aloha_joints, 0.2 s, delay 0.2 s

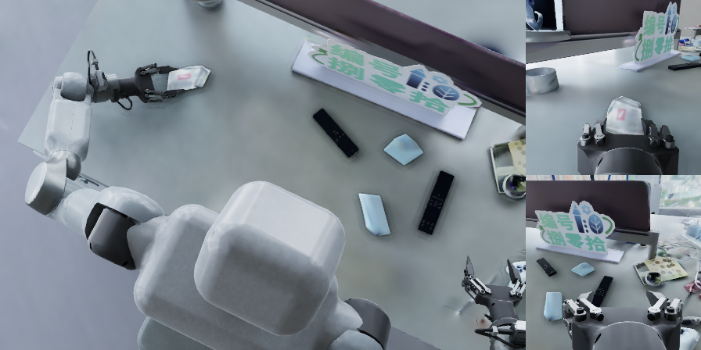R joints 83 -74 -85 115 5 -30 -79, 293 -456 219, 76 31 -57, 35 -94 -3, 89. L joints 58 -48 -32 -45 -24 -27 70, 437 409 8, 62 -70 -35, -75 -67 0, 59. Camera -32 -58 1671, 19 9 -98, 43 -90 0
[1.019, -0.842, -0.563, -0.781, -0.421, -0.465, 1.217, 0.66, 1.454, -1.296, -1.482, 2.015, 0.090, -0.529, -1.381, 1.00]

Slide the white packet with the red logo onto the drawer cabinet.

[1.095, -0.806, -0.606, -0.903, -0.452, -0.395, 1.204, 0.20, 1.454, -1.296, -1.482, 2.015, 0.090, -0.529, -1.381, 1.00]
